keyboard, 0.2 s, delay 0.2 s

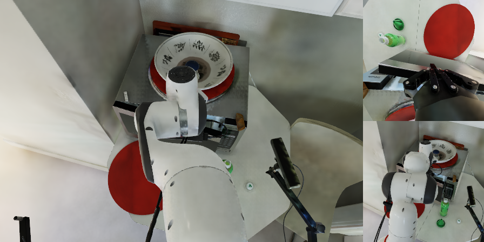R 3 742 369, 0 100 3, -99 0 10, 0. Camera 1028, 0 87 49, 100 0 0

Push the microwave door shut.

> d3 w7
